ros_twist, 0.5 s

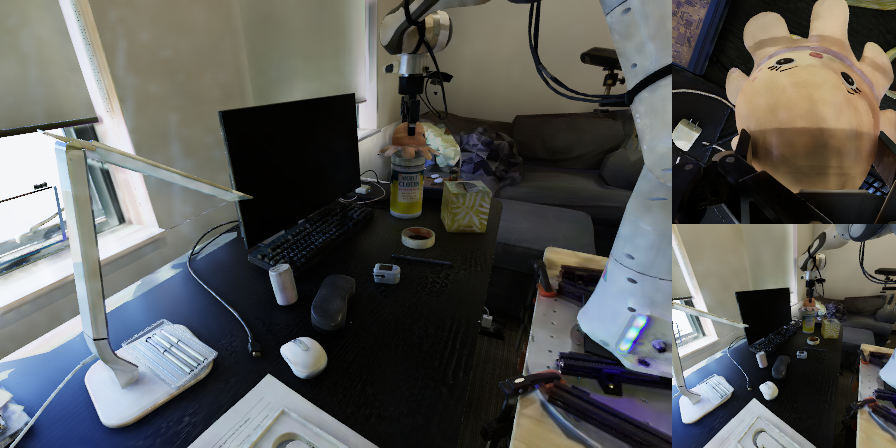R 560 -403 275, 1 1 -100, -55 84 1, 85. Camera 165 633 482, 50 -76 -43, -85 -53 -4

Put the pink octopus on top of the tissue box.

twist: {linear: {x: -0.028, y: 0.001, z: 0.111}, angular: {x: 0.00, y: 0.00, z: 0.00}}
gripper: {position: 0.044}
